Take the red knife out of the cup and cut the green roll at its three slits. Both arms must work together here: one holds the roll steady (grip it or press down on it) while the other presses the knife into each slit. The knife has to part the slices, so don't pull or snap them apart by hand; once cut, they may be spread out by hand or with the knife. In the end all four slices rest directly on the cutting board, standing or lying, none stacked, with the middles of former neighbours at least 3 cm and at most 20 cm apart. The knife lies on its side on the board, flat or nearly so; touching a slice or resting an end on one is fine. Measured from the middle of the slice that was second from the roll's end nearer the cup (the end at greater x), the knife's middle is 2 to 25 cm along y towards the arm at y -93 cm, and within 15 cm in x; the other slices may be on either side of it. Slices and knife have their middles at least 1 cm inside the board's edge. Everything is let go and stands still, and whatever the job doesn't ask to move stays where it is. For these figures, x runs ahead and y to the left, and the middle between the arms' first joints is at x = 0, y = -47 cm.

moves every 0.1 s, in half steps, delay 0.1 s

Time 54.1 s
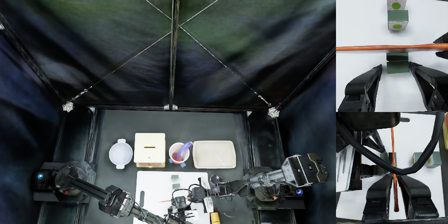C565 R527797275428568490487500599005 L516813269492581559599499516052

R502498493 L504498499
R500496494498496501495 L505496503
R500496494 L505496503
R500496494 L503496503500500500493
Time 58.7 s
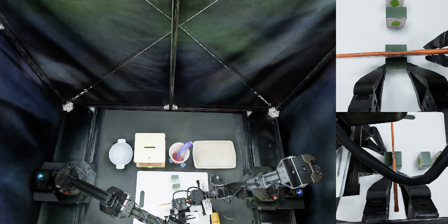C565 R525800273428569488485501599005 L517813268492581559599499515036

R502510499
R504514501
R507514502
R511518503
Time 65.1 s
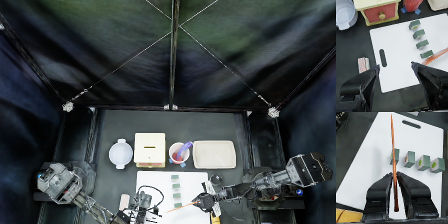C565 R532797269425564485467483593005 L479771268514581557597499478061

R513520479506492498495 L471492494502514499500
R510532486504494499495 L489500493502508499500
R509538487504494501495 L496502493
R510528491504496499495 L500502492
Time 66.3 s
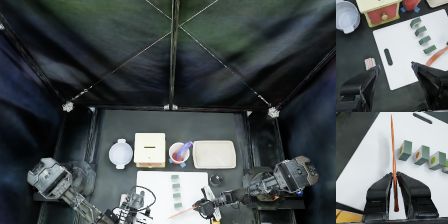C565 R533806266425564485464480591005 L475770267518581556596498472061

R509512495499496498540
R507508496501496498540
R508508500501498498540
R506504498501500498520
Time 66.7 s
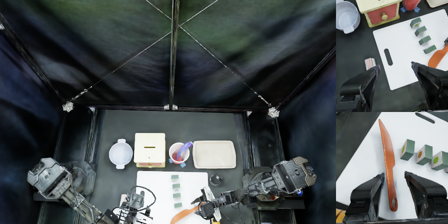C565 R533807265425564484463480591048 L475770267518581556596498472061

R508506500501498498506
R508504498
R506502498
R504502501
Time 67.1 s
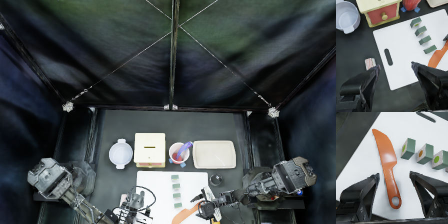C565 R534808265426565484463480591054 L475770267518580557596499472061

hold
hold
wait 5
R506474500498500507500
R515454500496500514500
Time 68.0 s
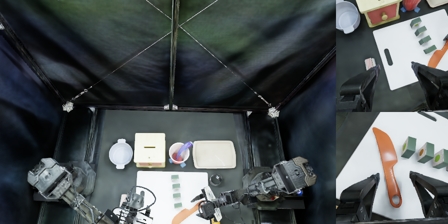C565 R535807266426565484463480591054 L475770267518580557596498472061

R521432500494498521506
R525424501492496523506
R529418506491498526500
R532414509492500528500
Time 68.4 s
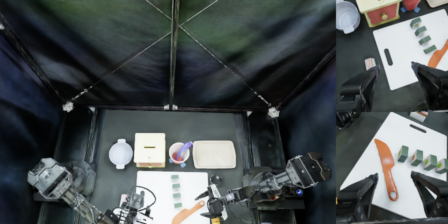C565 R539794266418553480465480591060 L475770267518580557596498472061

R535414510490500530500
R536414510489498533500
R523446506494498523500
R509476503499500511500
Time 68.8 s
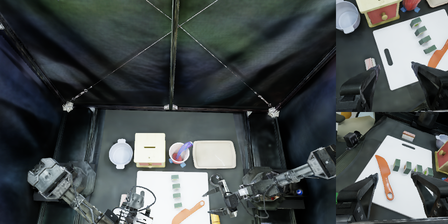C565 R545780268410537477468480593060 L475770267518580557596498472061

R500494500
hold
hold
hold
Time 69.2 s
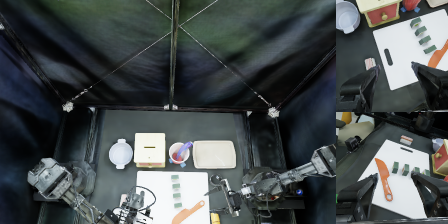C565 R546779268409536478469480593060 L475770267518580557596498472061

hold
hold
hold
hold
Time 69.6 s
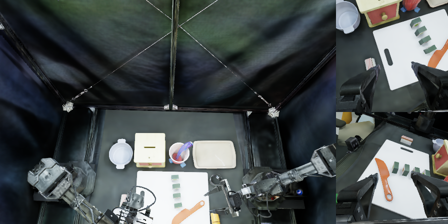C565 R546779268409536478469479593060 L475770267518580557596498472061

hold
hold
hold
hold
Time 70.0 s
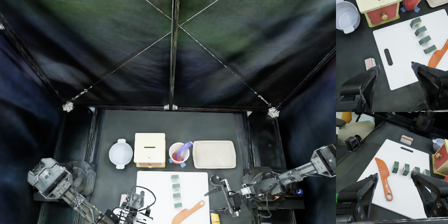C565 R546779268409536478469479593060 L475770267518580557596498472061

hold
hold
hold
hold
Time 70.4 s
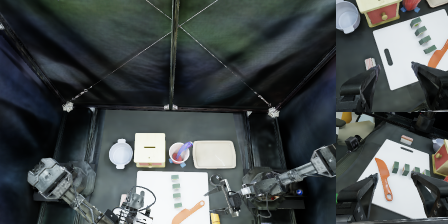C565 R545779268409536478469479593060 L475770267518580557596498472061

hold
hold
hold
hold
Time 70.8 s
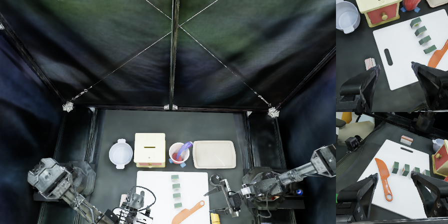C565 R545779268409536478469479593060 L475770267518580557596498472061

done
